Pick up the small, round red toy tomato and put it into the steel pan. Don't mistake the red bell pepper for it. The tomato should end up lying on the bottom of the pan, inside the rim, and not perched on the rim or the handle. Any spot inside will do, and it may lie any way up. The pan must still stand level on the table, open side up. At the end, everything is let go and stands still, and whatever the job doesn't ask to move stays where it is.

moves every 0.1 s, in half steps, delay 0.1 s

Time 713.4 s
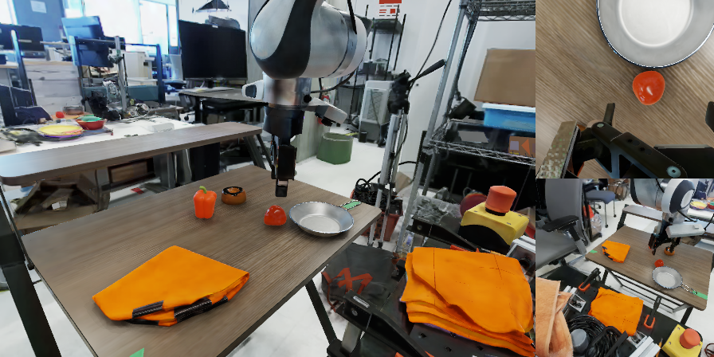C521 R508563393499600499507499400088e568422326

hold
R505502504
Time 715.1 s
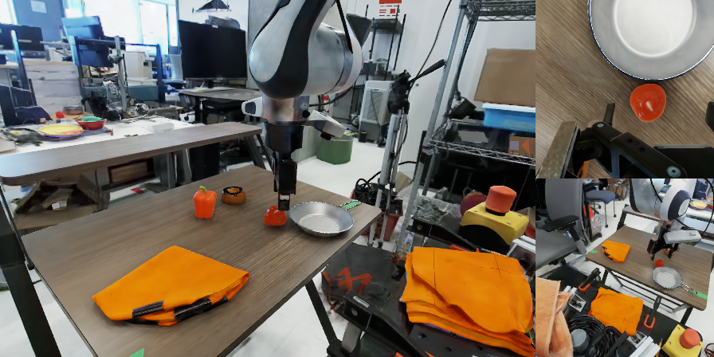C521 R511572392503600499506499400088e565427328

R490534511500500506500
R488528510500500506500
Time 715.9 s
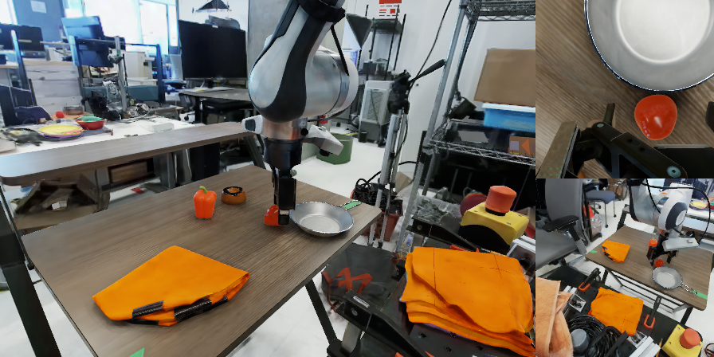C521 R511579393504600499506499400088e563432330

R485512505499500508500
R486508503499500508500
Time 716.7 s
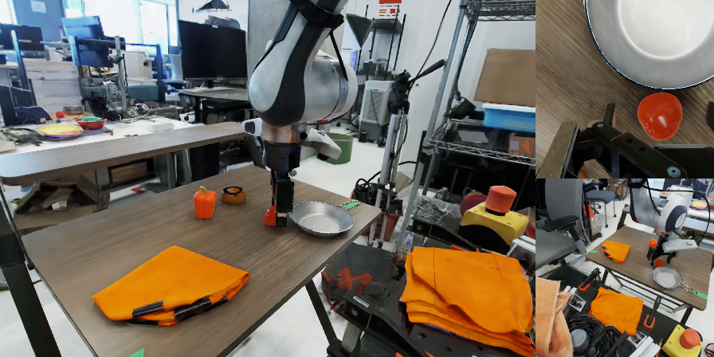C521 R510580394501600499506499400088e563433332

hold
hold
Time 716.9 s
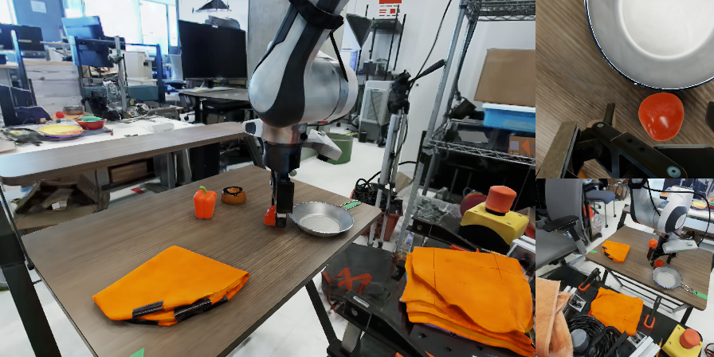C521 R510581394500600499506499400088e563433332

hold
hold
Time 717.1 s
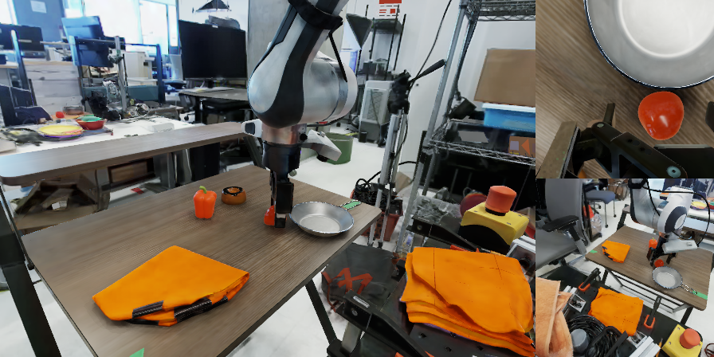C521 R510581394500600499506499400088e563433332

hold
hold
R503498499500500500460
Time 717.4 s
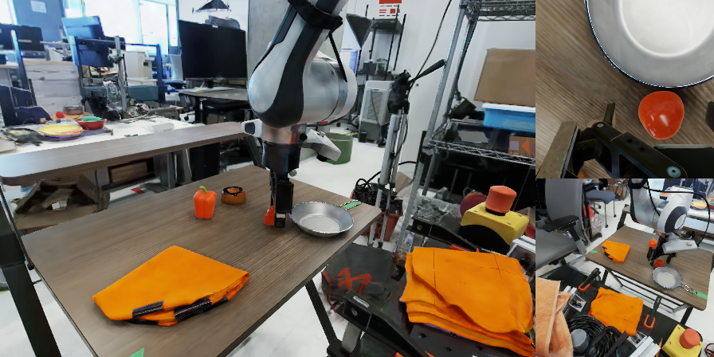C521 R510581394500600499506499400088e563433332

R503498499500500500460
R503498499500500500460
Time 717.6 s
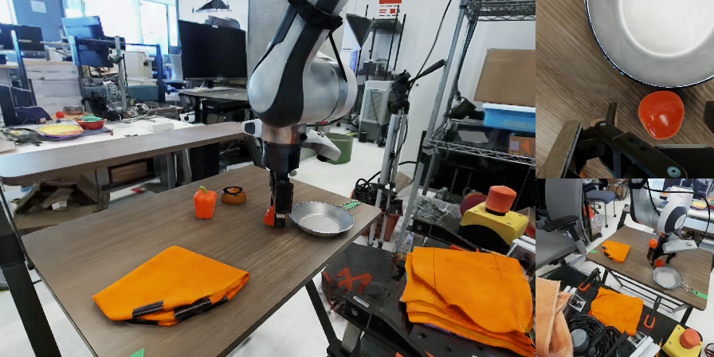C521 R509581394500600499507499400074e563433332

R503498499500500500460
R503498499500500500460
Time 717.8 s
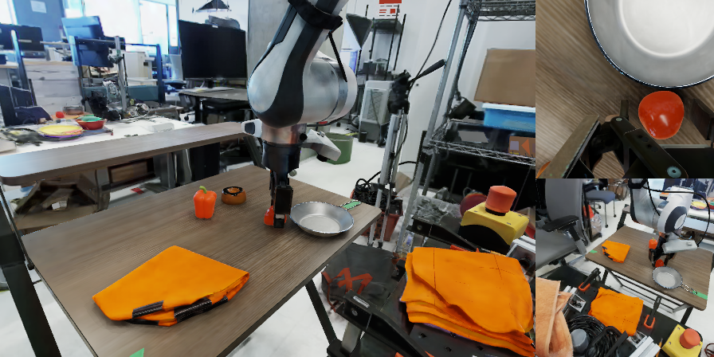C521 R509581394500600499507499400054e563433332

R503498499500500500460
R503498499500500500460
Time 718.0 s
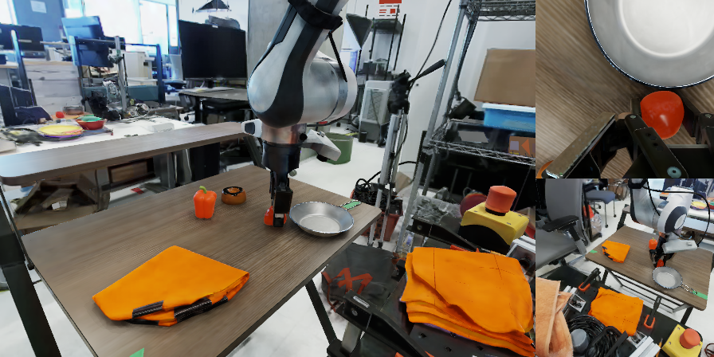C521 R509581394500600499507499400038e563433332

R503500499500500500461
R503500499500500500462
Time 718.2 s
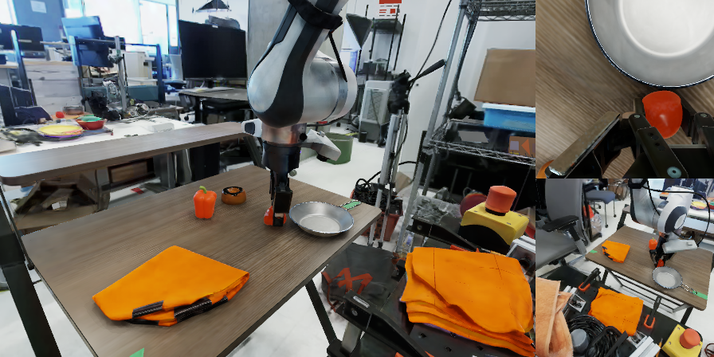C521 R509581394500600499507499400037e563433332

R503500499500500500462
hold
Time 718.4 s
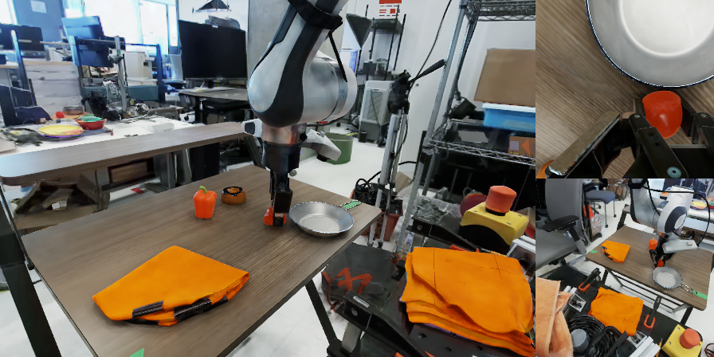C521 R509581394500600499507499400037e563433332

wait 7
R504474499
R505446498
R513410498
R522380497
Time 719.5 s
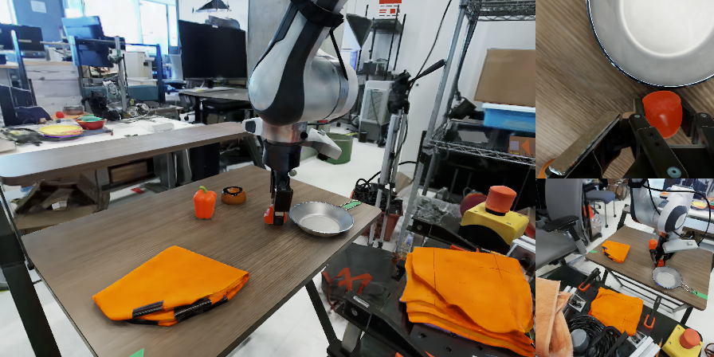C521 R509578395499600500506500400037e564431331

R550372492
R577378487
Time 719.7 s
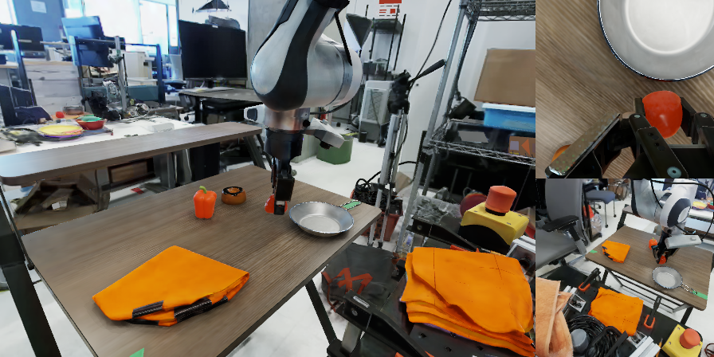C521 R511570396498600501506501400037e567426329

R597420484
R602460481496498494490
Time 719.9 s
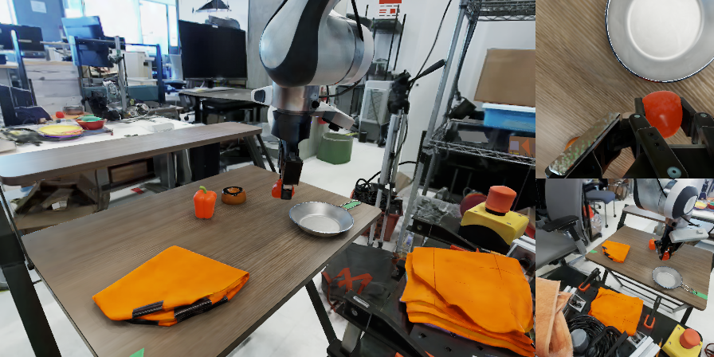C521 R516563396498600501506501400037e571420327

R594490481496498494490
R563500484
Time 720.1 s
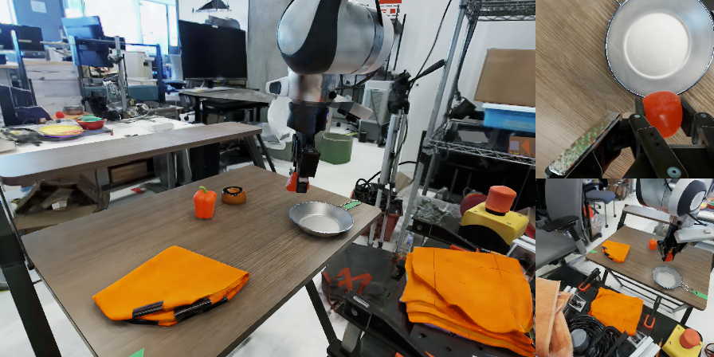C521 R524562395499600499506499400037e574417327

R539508491
R523512495
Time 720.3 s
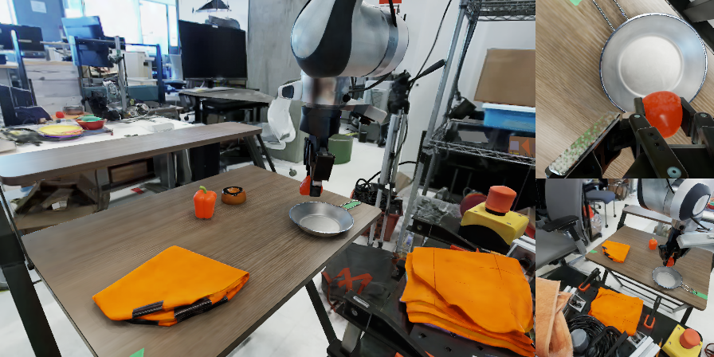C521 R528563394500600498506498400037e575416327

R518512498
R515514501
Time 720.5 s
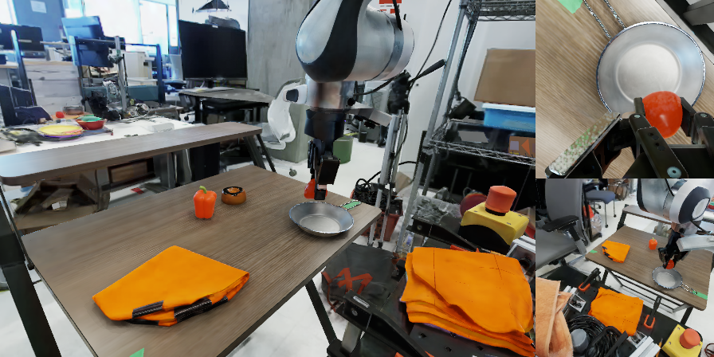C521 R530565393501600498506498400037e575416327

R511514504
R506514506
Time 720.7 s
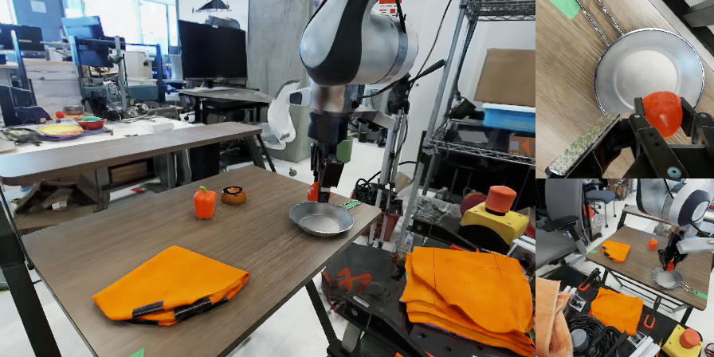C521 R532566393501600499507499400037e575416327

R504516506
R502518507
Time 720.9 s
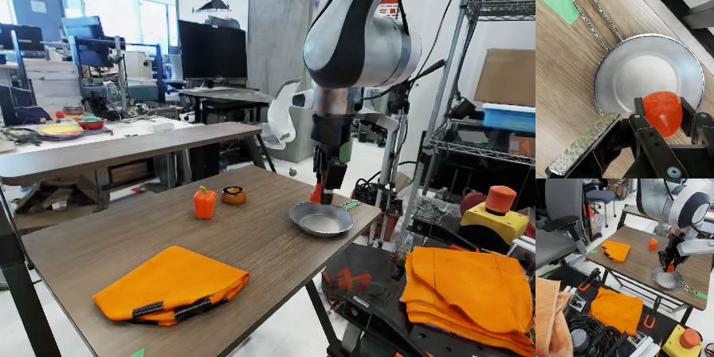C521 R533566393501600499507499400037e576416328

R502518505
R498514506
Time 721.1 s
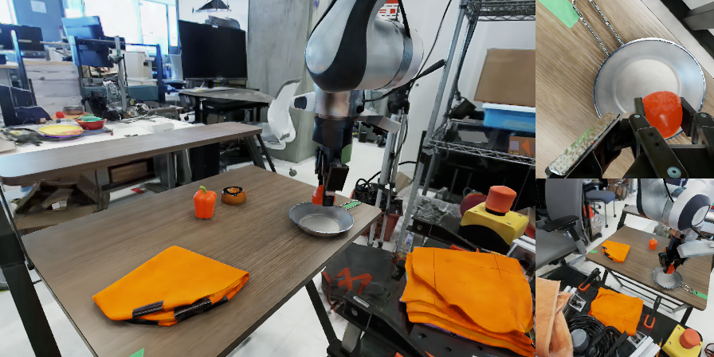C521 R534568393501600499507499400037e576417328

R494510506
R490506505
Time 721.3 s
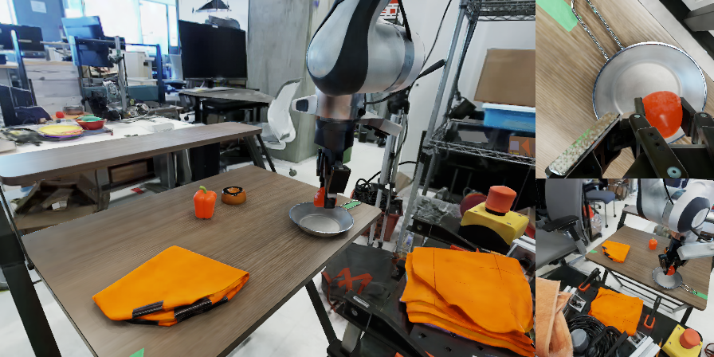C521 R535568393501600499507499400037e575417328

R487502506
R487502506
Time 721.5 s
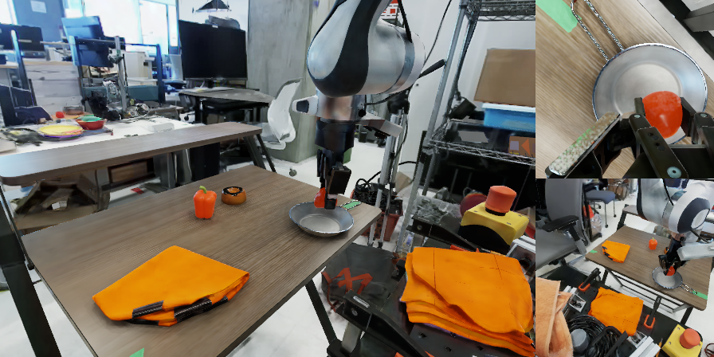C521 R535569393501600499507499400037e575417329

R487502506
R489502507
R491502507
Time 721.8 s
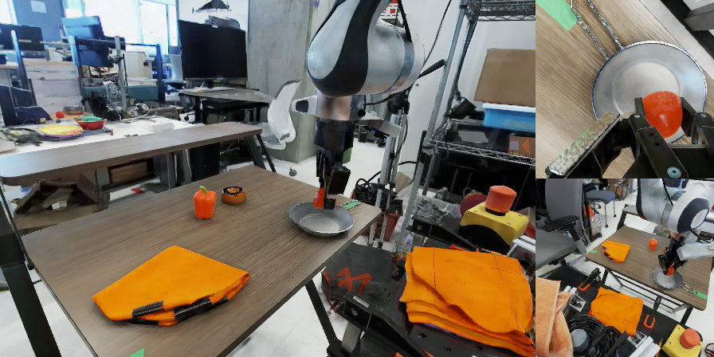C521 R534569393501600499507499400037e575417329

R494502506
R496502505
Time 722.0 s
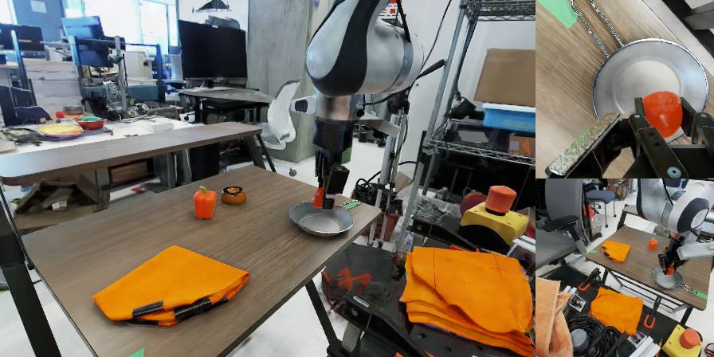C521 R533569393500600499507499400037e575417329

hold
hold
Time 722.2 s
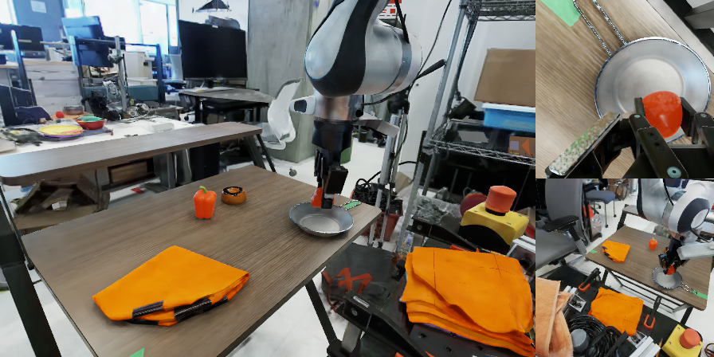C521 R533569394500600499507499400037e575418329

hold
hold
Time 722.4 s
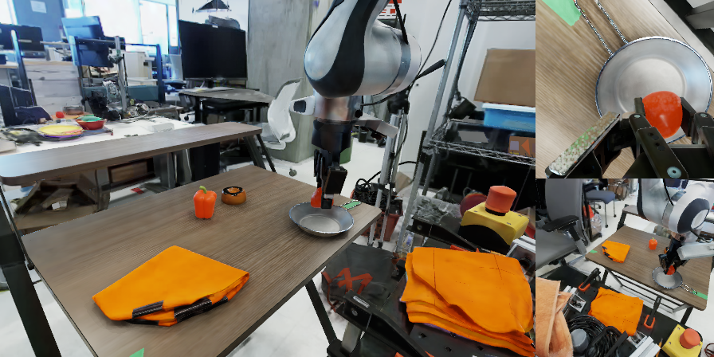C521 R533569394500600499507499400037e575418329

hold
R501504498
R501510498
R501516498
R500520500
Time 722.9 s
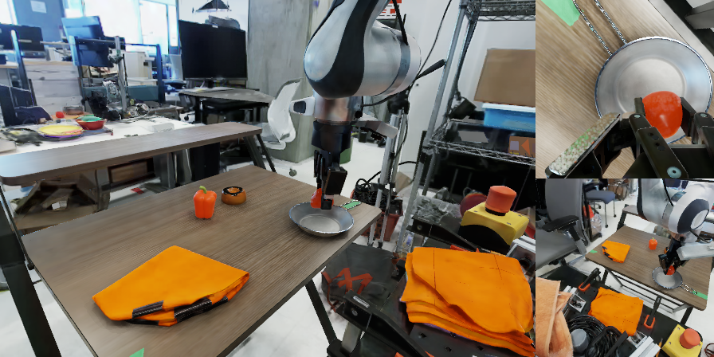C521 R533570394500600499507499400037e575418330

R499522502
R499520504
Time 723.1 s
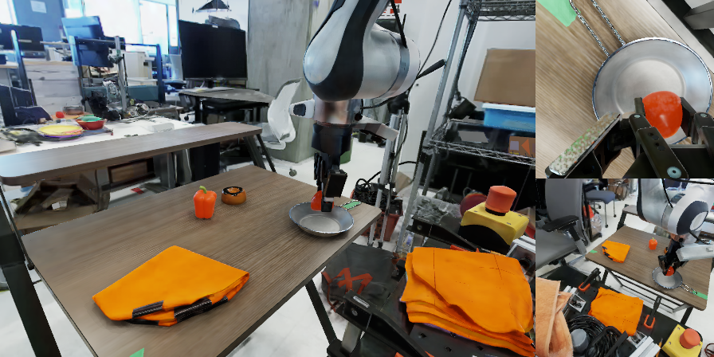C521 R533571393501600498507498400037e574419330

R498520506
R498520506
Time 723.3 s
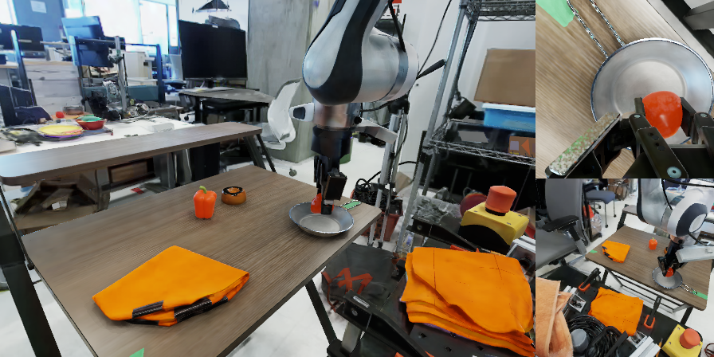C521 R533573393501600498507498400037e574420331

R498520506
R498522506
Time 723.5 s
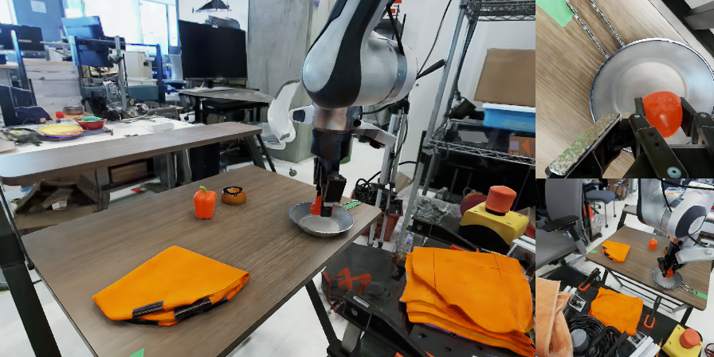C521 R533574393501600498507498400037e574421331

R499522504
R499520504
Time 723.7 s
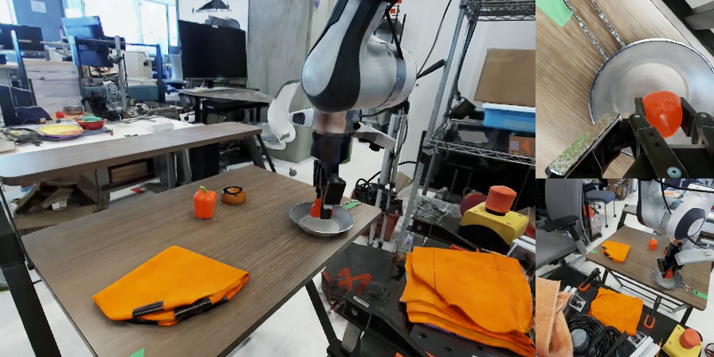C521 R533575393501600498507498400037e573422332

R499520504
R498520506
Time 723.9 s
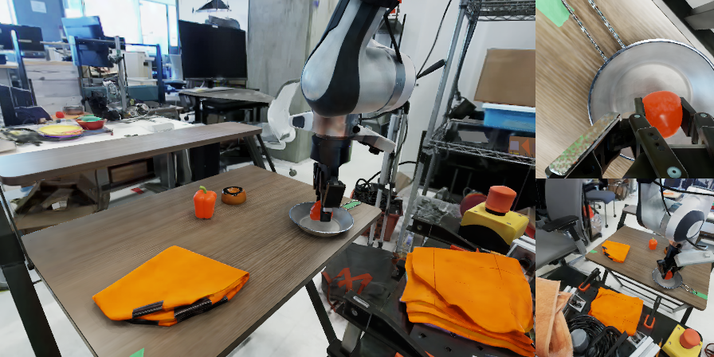C521 R534577393501600498507498400037e573423333

R498520506
R498520506
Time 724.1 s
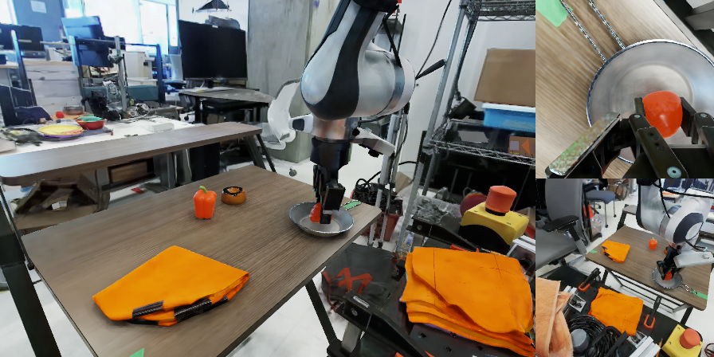C521 R534578393501600498507498400037e572424333

R498514506
R498510506
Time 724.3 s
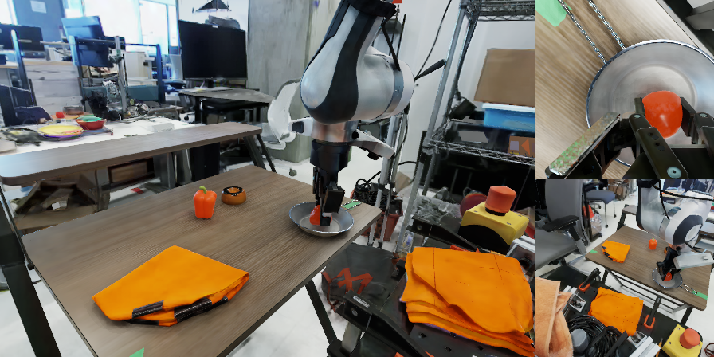C521 R534579393501600498506498400037e572425334

R499504504
R497502503
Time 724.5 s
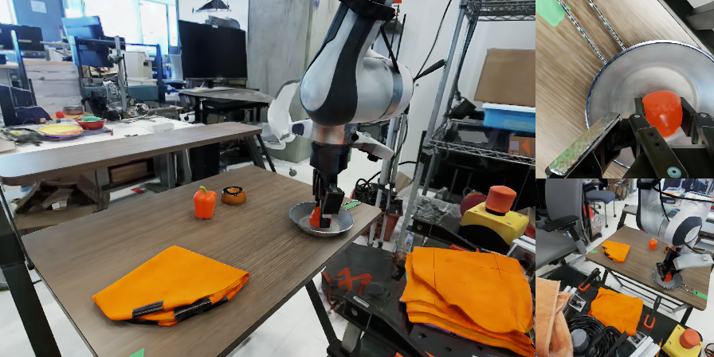C521 R534580393501600498506498400037e572425334

hold
hold
hold
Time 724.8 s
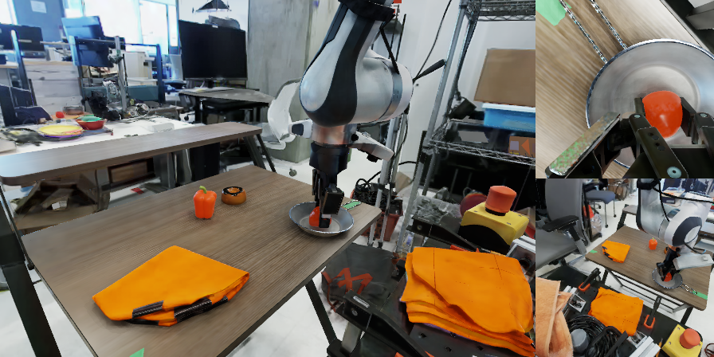C521 R533580394501600498507498400037e572425334

hold
hold
